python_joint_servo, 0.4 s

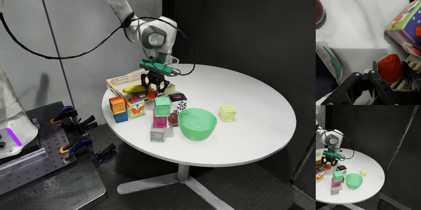R joints -4 36 3 -110 0 132 -40, 556 -5 72, -24 4 -97, -60 78 18, 44. Camera 119 -682 521, 49 69 -53, 82 -57 0
arm.servo_j([-0.077, 0.624, 0.056, -1.928, 0.005, 2.300, -0.696])
arm.gripper.move(0.044)

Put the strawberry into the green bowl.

arm.servo_j([-0.193, 0.462, 0.017, -1.933, -0.012, 2.213, -0.909])
arm.gripper.move(0.003)
